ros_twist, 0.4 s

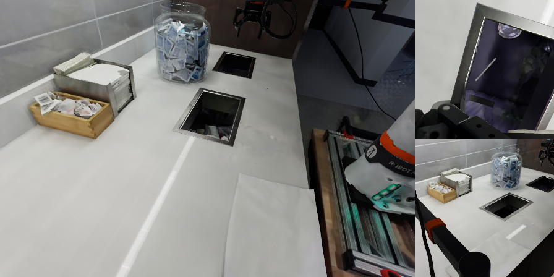R 489 -448 152, -1 0 -100, 94 34 -1, 88. Camera 380 499 396, 17 -72 -67, -94 -32 10

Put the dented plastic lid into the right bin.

finished: true
